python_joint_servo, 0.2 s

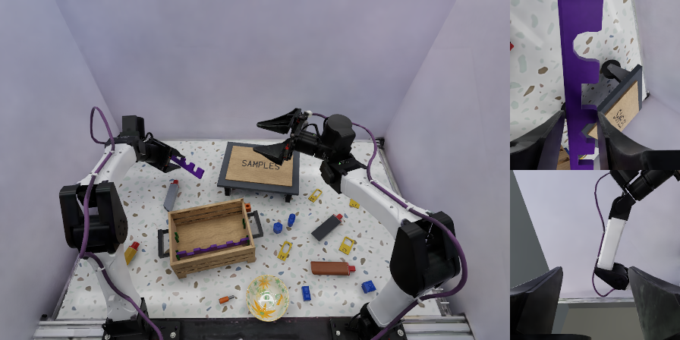R joints 20 97 77 24 -48 102, 390 -7 383, 38 92 5, -14 11 -98, 71. L joints 5 117 98 -36 22 -59, 510 263 146, 56 -32 -77, 64 -42 64, 32. Camera -110 21 871, 62 -2 -78, -2 -100 2
right.servo_j([0.343, 1.692, 1.340, 0.422, -0.837, 1.779])
right.gripper.move(0.071)
left.servo_j([0.093, 2.044, 1.704, -0.622, 0.384, -1.030])
left.gripper.move(0.032)

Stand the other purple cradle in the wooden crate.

right.servo_j([0.353, 1.701, 1.337, 0.440, -0.850, 1.794])
right.gripper.move(0.072)
left.servo_j([0.017, 1.978, 1.756, -0.467, 0.684, -1.149])
left.gripper.move(0.000)
